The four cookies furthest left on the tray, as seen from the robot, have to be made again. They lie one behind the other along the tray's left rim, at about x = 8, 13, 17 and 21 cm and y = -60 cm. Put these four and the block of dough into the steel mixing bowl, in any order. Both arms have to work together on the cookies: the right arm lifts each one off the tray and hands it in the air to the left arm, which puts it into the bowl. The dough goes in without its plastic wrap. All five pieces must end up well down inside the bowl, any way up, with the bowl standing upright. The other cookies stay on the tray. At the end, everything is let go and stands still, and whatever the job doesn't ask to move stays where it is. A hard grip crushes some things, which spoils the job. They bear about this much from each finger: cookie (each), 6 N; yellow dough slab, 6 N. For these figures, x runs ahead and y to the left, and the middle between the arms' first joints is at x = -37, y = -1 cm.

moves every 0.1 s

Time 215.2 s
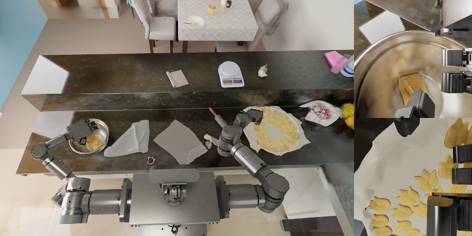C561 R643808412509596474405501470059e568727336 L361777376464593507535507593022e364771295

R495502493493507502500 L501475500
R497503495496505502500 L500478501e489491503
R498502497498503501500 L500489500e492495499
L500498500
hold
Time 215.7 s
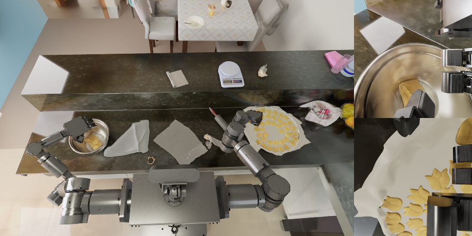C561 R642809410506594468403498476059e571722338 L361769377463593508535506594022e361768297

hold
R501502502
R503504503501501501500
R502504502
R501503500
R500502500
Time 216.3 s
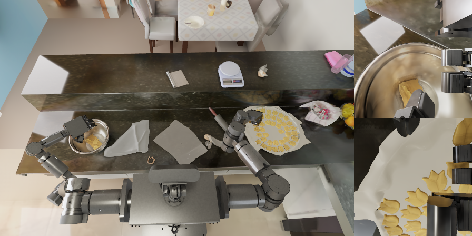C561 R642810412505595469403497477059e572723339 L361769377463593508535506594022e361768297

R500502500
R498501501501500501500
R497499502502500502500
R497499503
R497499502501500501500
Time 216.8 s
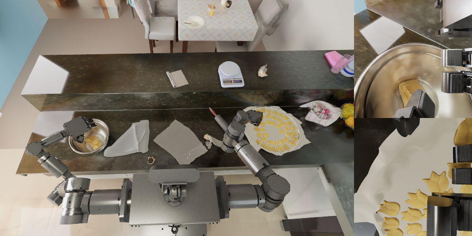C561 R642810412503595470403496477059e572724339 L361769377463593508535506594022e361768297

R497499502
R496499504
R498499502
R499499500501501501500
R499498500502501502500
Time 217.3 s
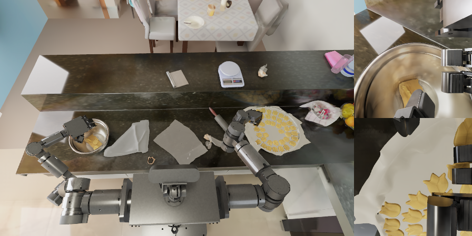C561 R641810412502596471403495478060e572723339 L361769377463593508535506594022e361768297

R500497500502500503500
R500497501503500504500
R500497500505500505500
R501497499505500505500
R501497500504500505500
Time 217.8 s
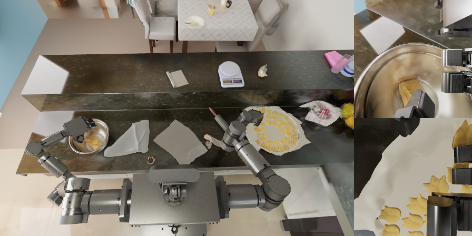C561 R641808412494597477404488477060e571720339 L361769377463593508535506594022e361768297

R500496500504500504500
R500495500503500503500
R501498499
hold
hold
